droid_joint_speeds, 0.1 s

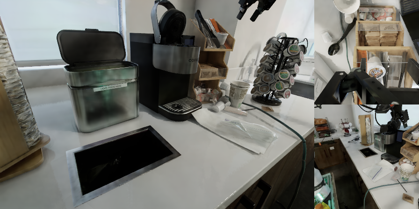R joints -7 -5 -8 -106 0 130 -1, 634 -169 396, 47 -11 -88, 25 97 1, 67. Camera 276 484 329, 74 -53 -42, -56 -82 4

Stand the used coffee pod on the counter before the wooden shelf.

[0.00, 0.20, -0.01, 0.21, 0.05, 0.03, -0.07, 0.24]
